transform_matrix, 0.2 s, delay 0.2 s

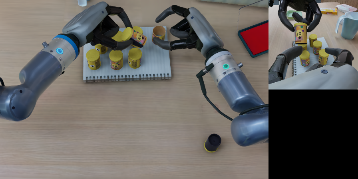R 470 -55 122, 13 93 -34, 99 -14 -2, 44, tips 16 49 143, 12 128 146, 1 82 87, -17 76 79, -36 79 73. L 448 4 135, -4 -95 -31, 99 0 -12, 30, tips 12 54 145, 15 120 143, 21 79 98, 37 78 84, 54 84 80. Camera -8 2 879, 41 -1 -91, 0 -100 1
right matrix: 0.063 0.990 0.129 0.470 0.331 -0.142 0.933 -0.055 0.942 -0.016 -0.336 0.122; gripper: 0.044; thumb: 0.016 0.049 0.143; index: 0.012 0.128 0.146; middle: 0.001 0.082 0.087; ring: -0.017 0.076 0.079; little: -0.036 0.079 0.073
left matrix: -0.116 0.993 -0.036 0.448 0.312 0.002 -0.950 0.004 -0.943 -0.121 -0.310 0.135; gripper: 0.030; thumb: 0.012 0.054 0.145; index: 0.015 0.120 0.143; middle: 0.021 0.079 0.098; ring: 0.037 0.078 0.084; little: 0.054 0.084 0.080

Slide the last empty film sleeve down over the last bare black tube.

right matrix: -0.013 0.993 0.117 0.499 0.554 -0.091 0.828 -0.062 0.832 0.076 -0.549 0.100; gripper: 0.051; thumb: 0.016 0.050 0.143
left matrix: -0.036 0.997 -0.069 0.467 0.566 -0.037 -0.824 -0.002 -0.824 -0.069 -0.563 0.125; gripper: 0.026
